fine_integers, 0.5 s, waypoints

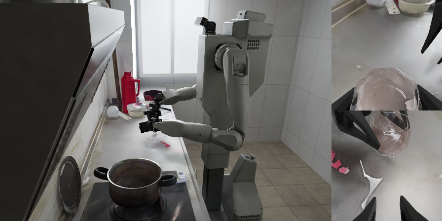R 446 -116 94, 33 77 -54, 93 -37 3, 29. L 492 -13 107, 34 -85 -41, -93 -37 1, 69. Camera 528 1513 776, -11 -93 -34, -99 11 0
44564,-11639,9376,-19614,-13483,-10912,2906,49224,-1298,10654,18456,-12332,11827,6916

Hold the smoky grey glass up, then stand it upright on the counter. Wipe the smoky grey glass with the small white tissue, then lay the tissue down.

41996,-9405,4310,-21640,-11091,-11914,6592,50545,3287,12835,17634,-13099,11560,5170
